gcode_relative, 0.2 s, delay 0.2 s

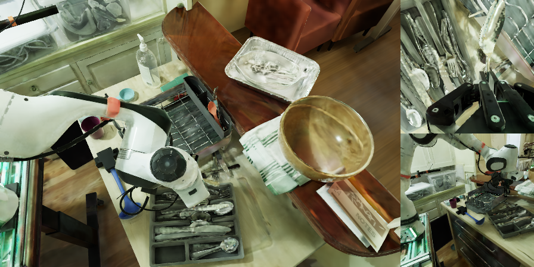R 690 -114 173, 18 25 -95, 48 82 31, 8. Camera 636 -406 960, 13 49 -86, 97 -25 1

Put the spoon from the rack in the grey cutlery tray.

G91 G1 X-2.0 Y-18.0 Z-10.0 A-1.1 B1.0 C2.8 S0.1
